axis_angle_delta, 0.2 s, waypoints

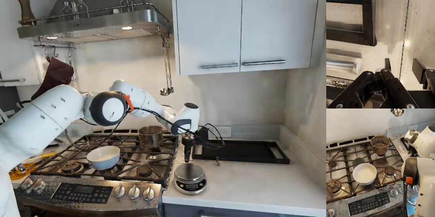R 790 -67 38, 16 21 -96, -87 -43 -24, 40. Camera -12 -566 587, 75 61 -25, 61 -79 -8

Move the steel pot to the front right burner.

position: -2.7 -0.6 6.2; rotation: 0.13 0.30 -0.94 0.7; gripper: 4.0
